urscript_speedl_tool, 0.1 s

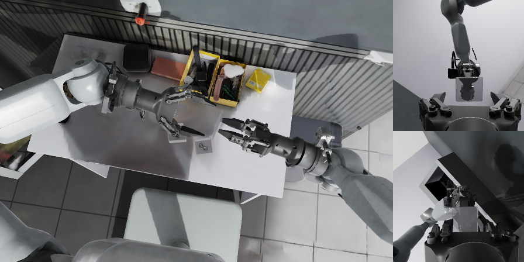R 62 769 228, -94 -16 29, 12 64 76, 49. L 27 764 240, 95 15 -28, -30 75 -59, 88. Camera 1113, 0 96 27, 100 0 0

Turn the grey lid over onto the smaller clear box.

speedl(in_tool([0.000, 0.000, 0.000, 0.00, 0.00, 0.00]), a=5) # right
rq_move(136) # right
speedl(in_tool([0.008, 0.009, 0.051, 0.00, 0.00, 0.00]), a=5) # left
rq_move(1) # left
